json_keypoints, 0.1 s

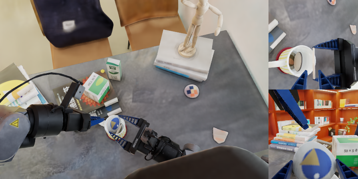R 331 28 139, 67 74 5, 74 -67 0, 63. L 352 80 198, 7 -71 -70, -56 -61 56, 15. Camera 141 15 902, 37 -10 -92, -26 -97 0
{"right": {"points": [250.0, -60.6, 133.7, 300.2, 55.9, 139.4, 361.6, -0.1, 139.2]}, "left": {"points": [344.3, 165.5, 282.2, 342.3, 69.5, 208.1, 362.1, 91.0, 188.2]}}

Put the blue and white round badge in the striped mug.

{"right": {"points": [250.3, -60.8, 133.6, 301.0, 55.2, 139.4, 361.1, 0.4, 139.2]}, "left": {"points": [343.3, 159.4, 275.0, 340.9, 62.9, 201.3, 361.4, 85.2, 180.6]}}
